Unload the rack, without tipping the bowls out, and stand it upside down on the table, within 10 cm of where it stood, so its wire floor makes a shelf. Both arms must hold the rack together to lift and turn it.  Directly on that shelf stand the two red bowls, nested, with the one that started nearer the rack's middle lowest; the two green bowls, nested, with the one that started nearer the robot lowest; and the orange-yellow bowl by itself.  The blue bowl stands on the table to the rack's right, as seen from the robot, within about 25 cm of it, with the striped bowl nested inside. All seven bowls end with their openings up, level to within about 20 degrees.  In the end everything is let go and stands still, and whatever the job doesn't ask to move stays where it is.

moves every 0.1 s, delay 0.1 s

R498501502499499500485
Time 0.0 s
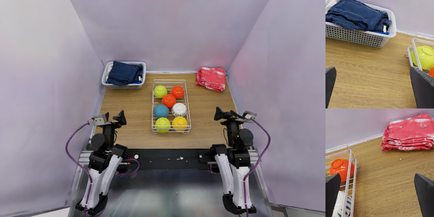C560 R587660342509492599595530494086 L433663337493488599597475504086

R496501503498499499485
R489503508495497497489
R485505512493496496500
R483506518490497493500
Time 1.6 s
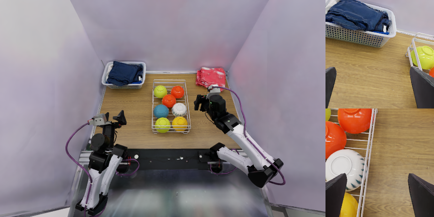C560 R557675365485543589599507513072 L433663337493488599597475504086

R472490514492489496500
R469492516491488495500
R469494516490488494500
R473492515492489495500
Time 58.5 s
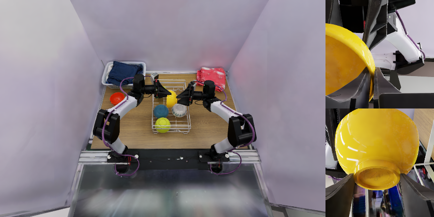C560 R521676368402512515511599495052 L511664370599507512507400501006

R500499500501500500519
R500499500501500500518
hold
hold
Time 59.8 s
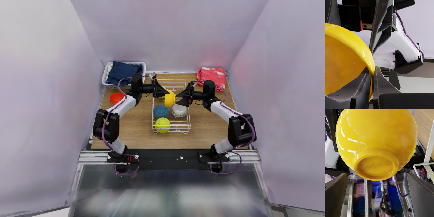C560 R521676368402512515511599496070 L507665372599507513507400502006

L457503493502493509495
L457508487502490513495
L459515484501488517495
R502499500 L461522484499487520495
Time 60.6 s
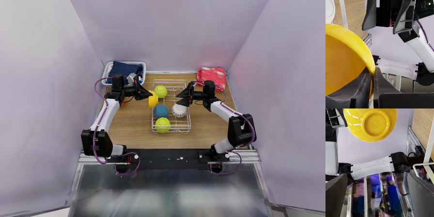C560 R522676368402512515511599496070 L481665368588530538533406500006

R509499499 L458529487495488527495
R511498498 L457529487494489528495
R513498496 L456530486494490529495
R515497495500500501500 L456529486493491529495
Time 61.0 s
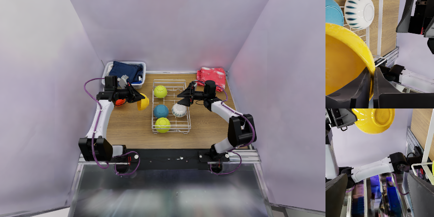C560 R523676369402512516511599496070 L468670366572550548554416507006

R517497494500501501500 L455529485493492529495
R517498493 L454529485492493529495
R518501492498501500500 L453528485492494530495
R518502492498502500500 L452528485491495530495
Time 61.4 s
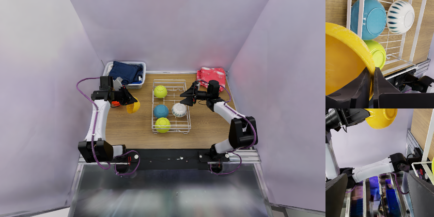C560 R528674369402511519511599498070 L456675363552568551573433516006

R518504491497503500500 L451527485490496530496
R519503489497503501500 L449528485488497530496
R520502489497504501500 L448529485487498530496
R515503491497502501500 L462525488489499522496
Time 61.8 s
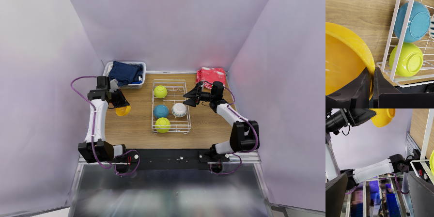C560 R533674367403511523511599497070 L443680360529582549587455522006

R515502491497503501500 L461526488487499522496
R515503491497503501500 L459525487487500522496
R513504491497503500500 L465522489488500518496
R514503491497503500500 L461523488487500520496
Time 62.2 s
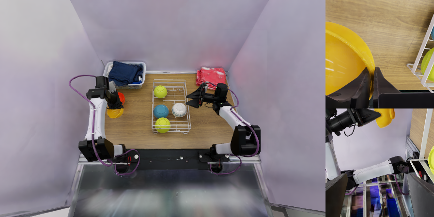C560 R537673366405511528510599497070 L433685358512589543593475526006

R514503491497503501500 L459523486486500521496
R512505492496502501500 L465521487487500518496
R512505492496503501500 L462527486485500519496
R511504492496503501500 L460532485484501519496
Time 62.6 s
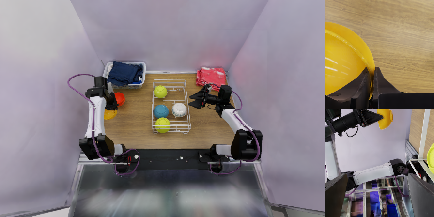C560 R541672364406511532511599497070 L424688356497593538596492527006

R509504492497502501500 L468531486485501515496
R510504492497503501500 L471540490486501513496
R510504492496503501500 L476545496489501512496
R510505493496503501500 L480543497491501510496
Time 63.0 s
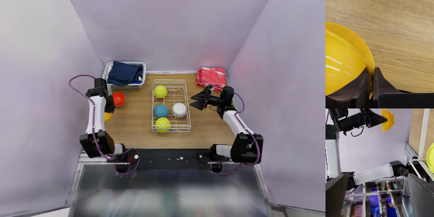C560 R544672363407511536510599498070 L416696354486595528596507526006

R509504493496503501500 L484547501492500508496
R509505494496503501500 L487548505495500506496
R509506494495503501500 L489552506496499505496
R508506495495503501500 L491551504496499505496
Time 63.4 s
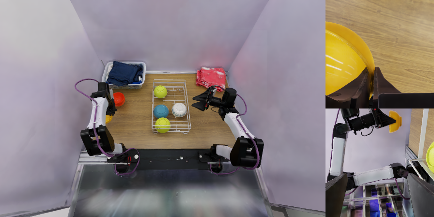C560 R546671362408511539510599498070 L413706355483595525596511525006

R506506495496502501500 L492545504497499505496
R505507496496501501500 L493538503498499505496
R504507497496501501500 L494533502498499504496
R504507497496501501500 L495527499497499504496
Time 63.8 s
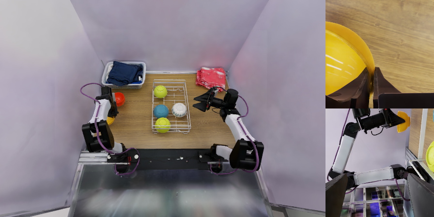C560 R547671361409511541510599497070 L412717357482595525596512526006

R504507497496501501500 L496524497496500503496
R504506497496501501500 L497523494495499503496
R504506497496501501500 L497524492495499503496
R504506497496501501500 L498525491494499503496
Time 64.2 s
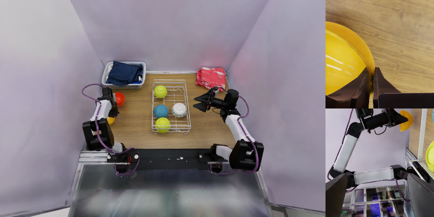C560 R548671361410511542510599496070 L412720359481594527596512526006

R504506497496501501500 L498524490494499503496
R505506497496501501500 L498522491494499503496
R506507496496502501500 L498522490494500503496
R505507496497501501500 L498519490494499503496
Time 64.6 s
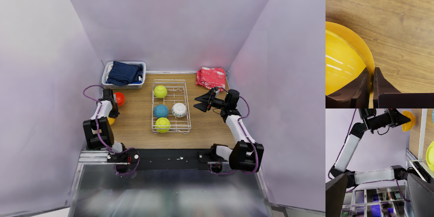C560 R549671360410511543510599496070 L412723359481594527596512526006

R504507496497501501500 L498517489494499503496
R502506498497500501500 L498515489494499503496
R502507498497500501500 L498515488494499502496
R502506498497500501500 L499515488494500502496
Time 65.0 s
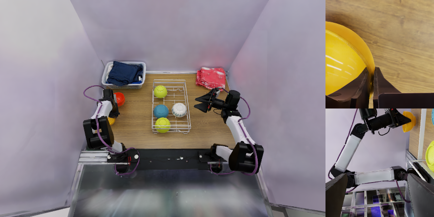C560 R549671360411511544510599496070 L412724360481594527596512526006

R502506498497500501500 L499515487494500502496
R502505499497500501500 L499513488494500502496
R501503499 L499507493496500502496
R500502499 L500504496
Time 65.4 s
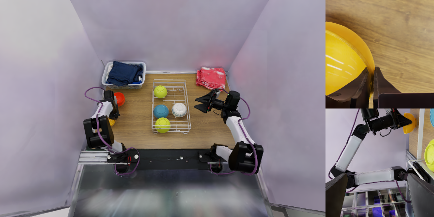C560 R550672360411511544510599494070 L411727357479595524595515526006

L502504496
L502503496
L503503497
L503502497
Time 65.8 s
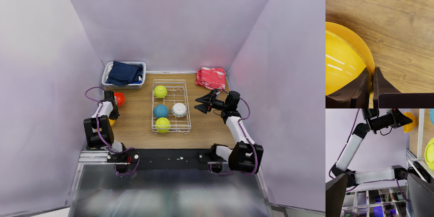C560 R550672359411511543510599494070 L410727357477595523595516526006

L503502497
L503502497
L503502497
L502502497
L502502497
L502502497
L502502497
L502502497
L501502497
L501502497
L502502497
L502501498
L502501499
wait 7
L501501499500499499540
L501501499500499499540
L499498502501499500540
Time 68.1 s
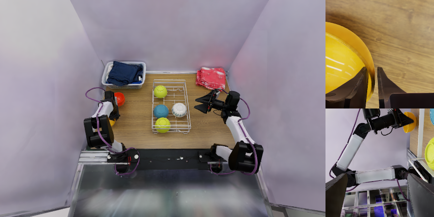C560 R550673359411511543509599493070 L412729355480596520596515525027

L494489513506500504540
L492486516507500505538
L492487516507500505524
L491487515507499505500
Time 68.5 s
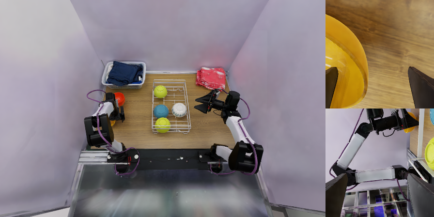C560 R550673359411511543509599493070 L413731353482597516596513524083

L492488513507499504500
L494492508505500503500
L497496504502500502500
L499499502
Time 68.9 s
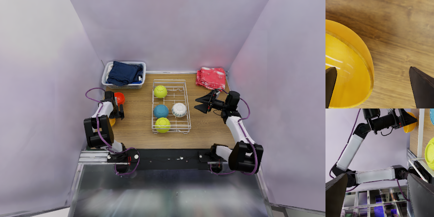C560 R550673359411511543509599493070 L411727356479595522595515526084

hold
L500500499
L501499497
L502491496
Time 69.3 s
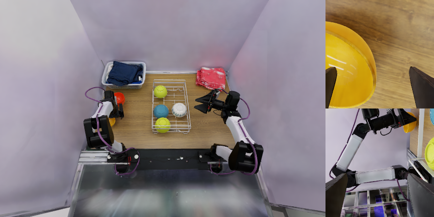C560 R550673359411511543509599493070 L411727357478595523595516526084

L503484495
L508470493498501499500
L513460490497502499500
L525452490496505498500
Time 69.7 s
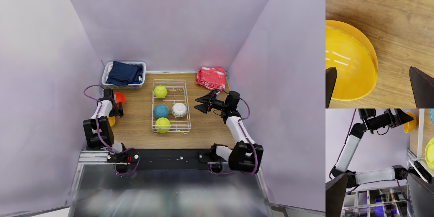C560 R550673359411511543509599493070 L412719359478594525595516525084

L534450489493508497500
L546455489490511496500
L554460489487514495500
L553472488486513495500
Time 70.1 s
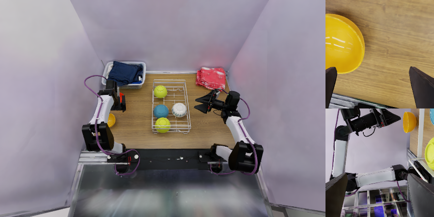C560 R550673359411511543509599493070 L421703362481594530598515516084

L549484488485512496500
L544493487484510496500
L544497489485509496500
L546498493487509496500
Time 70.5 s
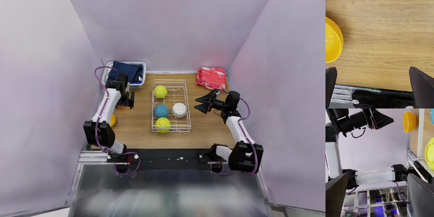C560 R550673359411511543509599493070 L436694363487596527599513500084

L547501494488509496500
L547504495488508497500
L547507496488508497500
L547509497489508497500
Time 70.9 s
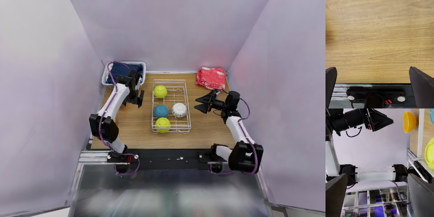C560 R550673359411511543509599493070 L451692366492597523599511488084

L533509494490505498500
L533508495490505498500
L535507496491506498500
L543507499491508497500
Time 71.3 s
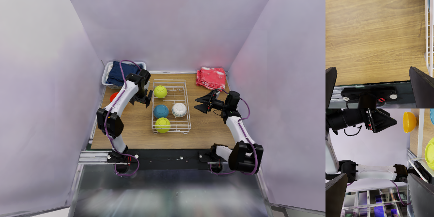C560 R550673359411511543509599493070 L463692368495598520597509479084

L534510495491506498500
L534511494491507498500
L534510495492506498500
L541508499493508497500
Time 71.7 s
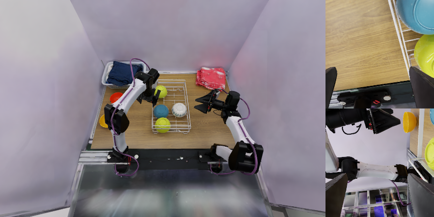C560 R550673359411511543509599493070 L475693370500598519596506471084

L533509496493506498500
L533516494492507499500
L530521494491506500500
L532522497492505499500
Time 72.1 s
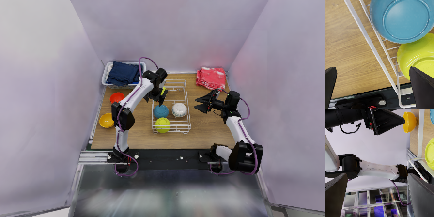C560 R550673359411511543509599493070 L487694372504598519593503463084

L522520495492504500500
L518522492491503500500
L514520493492502501500
L514520495493501501500
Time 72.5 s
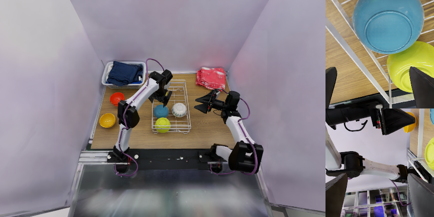C560 R550673359411511543509599493070 L493698373505599516592502460084

L513522495493501501500
L511521493493501501500
L508516494494501500500
L507515496494500500500
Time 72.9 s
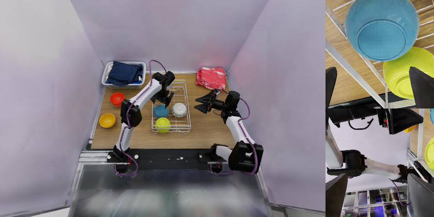C560 R550673359411511543509599493070 L496702373503599513591503459084

L507516496494500500500
L507518495494500501500
L507519494493500501500
L506517494494500501500
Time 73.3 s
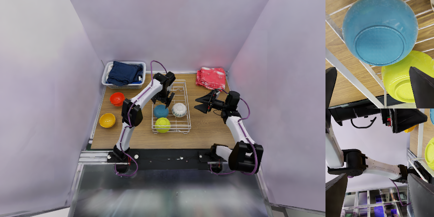C560 R550673359411511543509599493070 L497704374503599512591502459084

L505514494494500501500
L504511494495500500500
L504509494495500500500
L503509493495500500500
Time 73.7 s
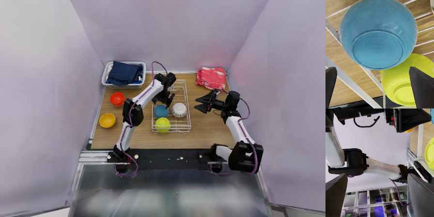C560 R550673359411511543509599493070 L498706374502599511591502459084

L503509493495500500500
L503508494495500500500
L501507495496500501500
L500504496
L499500497
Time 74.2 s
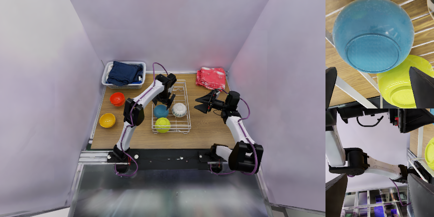C560 R550673359411511543509599493070 L499708373503600508591501459084

L498497498
L499497499
L498498499
L499498500
